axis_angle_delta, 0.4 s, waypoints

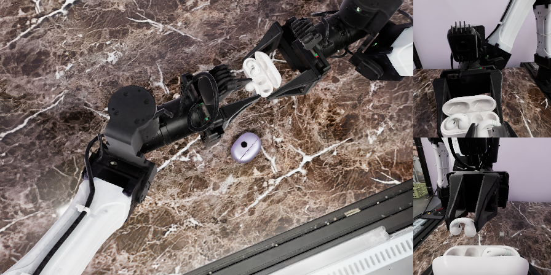R 299 -61 180, -16 99 0, 99 16 -2, 68. L 276 -26 209, 4 -100 -9, -100 -4 1, 26. Camera 135 98 757, 18 -7 -98, -37 -93 0

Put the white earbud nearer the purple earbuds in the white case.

right position: 0.0 0.0 0.0; rotation: -0.18 0.26 0.95 0.1; gripper: 2.7
left position: 0.5 -1.9 0.3; rotation: -0.71 -0.67 0.22 2.4; gripper: 2.2
